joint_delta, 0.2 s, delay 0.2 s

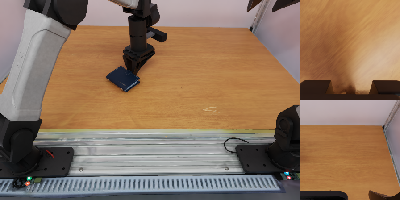R joints -1 72 74 -43 1 0, 337 -311 253, 76 -2 -65, -2 -100 1, 72. L joints -35 134 108 -62 1 10, 345 76 16, 2 -3 -100, -71 -71 0, 18. Camera -196 31 425, 70 -3 -71, -3 -100 2

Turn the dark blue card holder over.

L512339279704529508496
